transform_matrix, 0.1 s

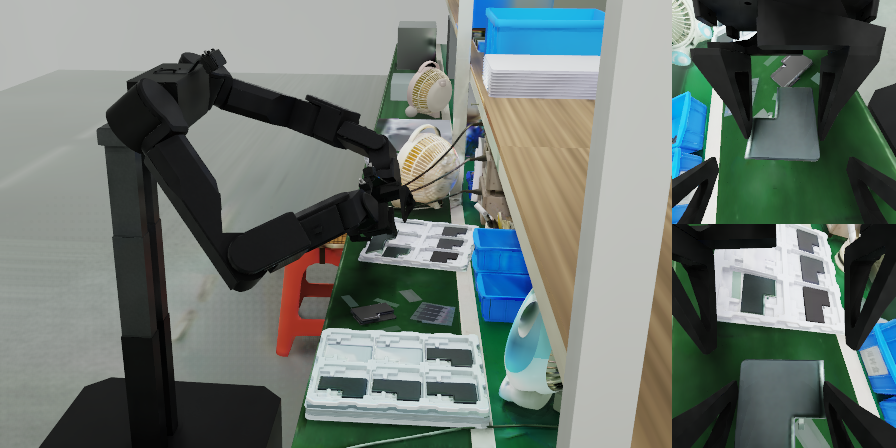R 486 27 127, 36 66 -66, 93 -19 32, 65. L 490 70 141, 7 -81 -58, -93 16 -34, 99. Camera 579 -1760 805, -11 93 -34, 99 11 0
right matrix: -0.090 0.928 0.362 0.486 0.725 -0.188 0.663 0.027 0.683 0.322 -0.655 0.127; gripper: 0.065
left matrix: -0.366 -0.928 0.071 0.490 -0.563 0.160 -0.811 0.070 0.741 -0.336 -0.581 0.141; gripper: 0.099

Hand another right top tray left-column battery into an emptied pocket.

right matrix: -0.115 0.925 0.362 0.489 0.723 -0.172 0.669 0.033 0.681 0.339 -0.649 0.135; gripper: 0.052
left matrix: -0.363 -0.929 0.074 0.493 -0.576 0.161 -0.802 0.071 0.733 -0.334 -0.593 0.136; gripper: 0.100
